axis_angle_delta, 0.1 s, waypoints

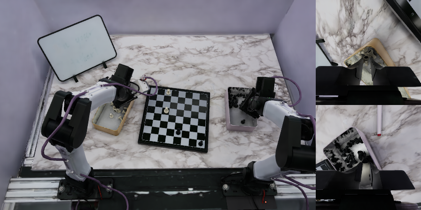R 316 -349 27, 53 -16 -84, -54 -83 -18, 27. L 367 200 25, 41 -7 -91, -81 -48 -33, 26. Camera -169 45 953, 48 -1 -88, -2 -100 1

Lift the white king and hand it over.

right position: 0.9 0.1 -0.3; rotation: -0.54 0.84 0.03 0.8; gripper: 2.6
left position: 0.5 0.2 -0.1; rotation: 0.19 0.31 0.93 0.8
